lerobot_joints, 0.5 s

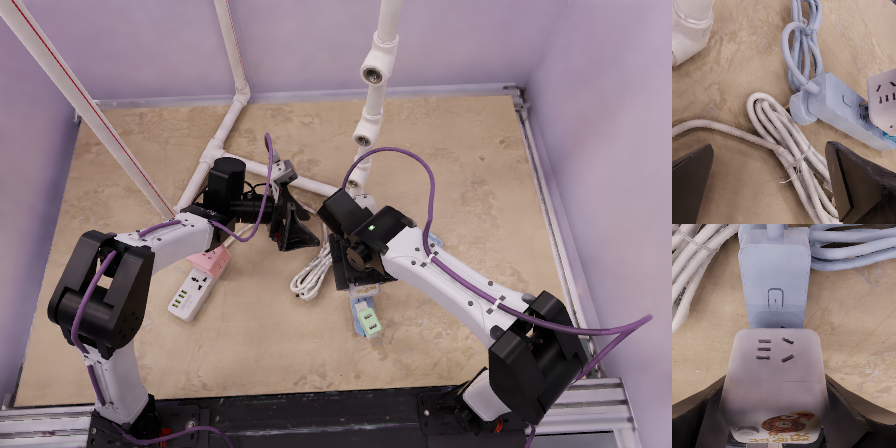R joints 39 94 71 -56 6 31, 237 -110 97, 21 4 -98, 13 -99 -1, 58. L joints -24 117 67 16 58 0, 363 -14 77, 5 -95 -31, -85 -20 49, 86. Camera -9 -49 909, 41 -2 -91, -5 -100 0
{"right_j1.pos": 38.9, "right_j2.pos": 93.7, "right_j3.pos": 71.5, "right_j4.pos": -56.3, "right_j5.pos": 6.2, "right_j6.pos": 31.2, "right_grip.pos": 65, "left_j1.pos": -23.6, "left_j2.pos": 117.4, "left_j3.pos": 67.0, "left_j4.pos": 16.1, "left_j5.pos": 58.0, "left_j6.pos": -0.2, "left_grip.pos": 97}

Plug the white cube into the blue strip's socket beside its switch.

{"right_j1.pos": 38.8, "right_j2.pos": 94.2, "right_j3.pos": 71.0, "right_j4.pos": -55.2, "right_j5.pos": 6.2, "right_j6.pos": 31.1, "right_grip.pos": 50, "left_j1.pos": -23.6, "left_j2.pos": 117.4, "left_j3.pos": 67.0, "left_j4.pos": 16.1, "left_j5.pos": 58.0, "left_j6.pos": -0.2, "left_grip.pos": 97}
